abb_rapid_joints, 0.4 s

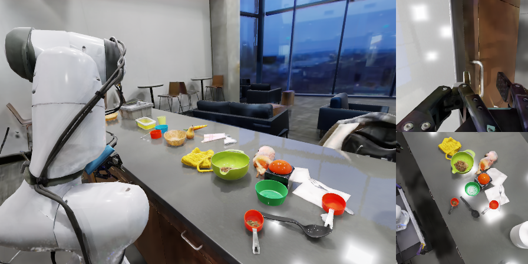R joints 45 20 29 -126 -60 132 35, 245 513 48, 52 -5 -85, -85 10 -52, 40. Camera -22 -364 526, 64 69 -33, 72 -70 -7
MoveAbsJ [45.5,19.6,29.1,-125.5,-60.0,131.7,34.8], vmax, fine, tool0;
g_MoveTo 39.6;

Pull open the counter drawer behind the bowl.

MoveAbsJ [68.2,46.9,18.6,-105.8,-85.6,109.3,57.4], vmax, fine, tool0;
